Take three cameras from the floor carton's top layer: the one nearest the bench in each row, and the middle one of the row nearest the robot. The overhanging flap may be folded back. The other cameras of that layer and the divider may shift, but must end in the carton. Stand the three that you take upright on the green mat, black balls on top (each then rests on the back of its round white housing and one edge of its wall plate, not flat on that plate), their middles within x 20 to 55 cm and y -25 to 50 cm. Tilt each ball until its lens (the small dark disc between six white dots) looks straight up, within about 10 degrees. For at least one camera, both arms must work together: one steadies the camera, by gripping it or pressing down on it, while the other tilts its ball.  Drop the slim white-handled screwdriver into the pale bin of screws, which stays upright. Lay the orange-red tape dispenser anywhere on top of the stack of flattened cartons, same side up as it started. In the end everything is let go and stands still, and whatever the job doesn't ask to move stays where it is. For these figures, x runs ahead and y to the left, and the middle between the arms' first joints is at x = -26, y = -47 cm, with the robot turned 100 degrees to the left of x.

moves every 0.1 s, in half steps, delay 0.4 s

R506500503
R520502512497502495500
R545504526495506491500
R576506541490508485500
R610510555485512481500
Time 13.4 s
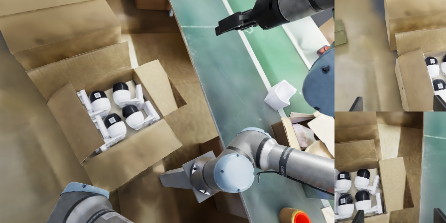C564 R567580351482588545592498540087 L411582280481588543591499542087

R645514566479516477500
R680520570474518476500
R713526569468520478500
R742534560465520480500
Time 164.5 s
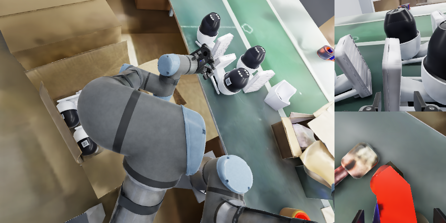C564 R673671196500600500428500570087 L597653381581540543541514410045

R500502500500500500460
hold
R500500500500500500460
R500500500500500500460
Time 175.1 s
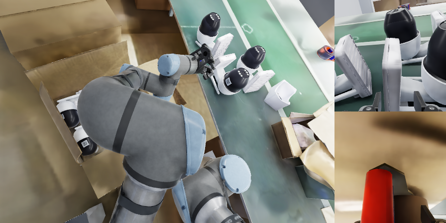C564 R688653092561575527460500592060 L597653381581540543541514410045

R495514498
R496510500
R497508499
R498506501500500500527
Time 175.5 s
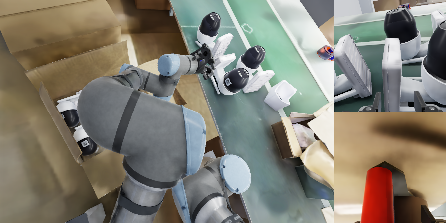C564 R688655091561575527460500592060 L597653381581540543541514410045

R498504501500500500527
R498504501500500500527
R498504501500500500527
R498502501500500500520
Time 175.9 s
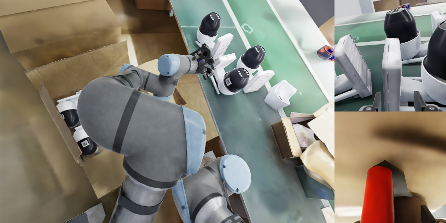C564 R688655091561575527460500592060 L597653381581540543541514410045

R498502501500500500505
hold
hold
hold
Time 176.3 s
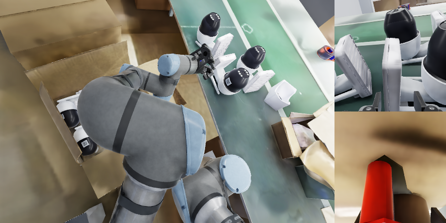C564 R687656091561574527460500592087 L597653381581540543541514410045

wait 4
R499488498
R496478497
R496478497
R496480497
R497486499
R499492498
R499494498
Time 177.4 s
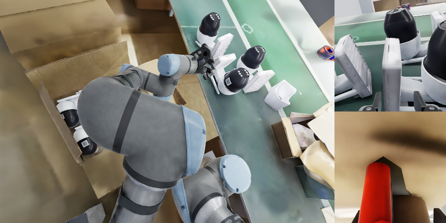C564 R687655091561574527460500592087 L597653381581540543541514410045

R499496498
hold
hold
hold
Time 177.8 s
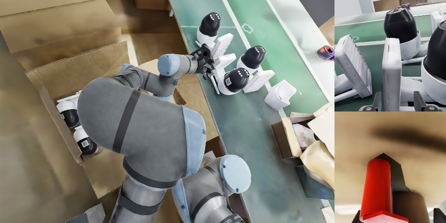C564 R687654091561574527460500592087 L597653381581540543541514410045

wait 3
R495472496
R479412486
R460350480
R454334481
R461366487
R474412493
R486452499
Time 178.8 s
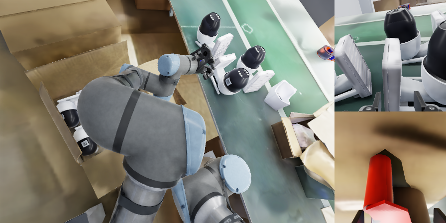C564 R685645090561574527460500592087 L597653381581540543541514410045

R493476499
R497490499
R498496501
hold
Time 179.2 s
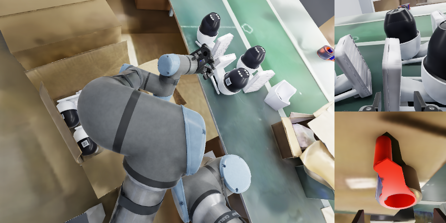C564 R681632088561574527460500592087 L597653381581540543541514410045

hold
hold
hold
hold
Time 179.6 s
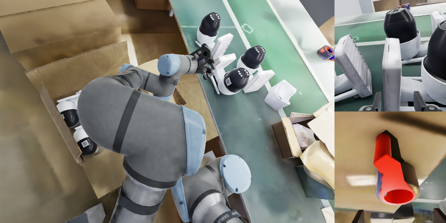C564 R680631088561574527460500592087 L597653381581540543541514410045

hold
hold
hold
hold
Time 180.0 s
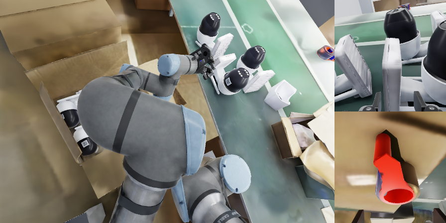C564 R680631089561574527460500592087 L597653381581540543541514410045

hold
hold
hold
hold
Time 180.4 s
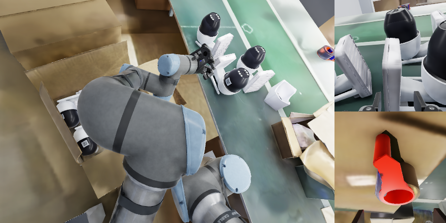C564 R680631089561574527460500592087 L597653381581540543541514410045

hold
hold
hold
hold
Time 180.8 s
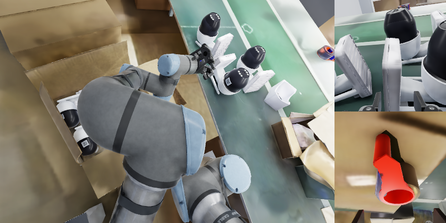C564 R680631089561574527460500592087 L597653381581540543541514410045

done
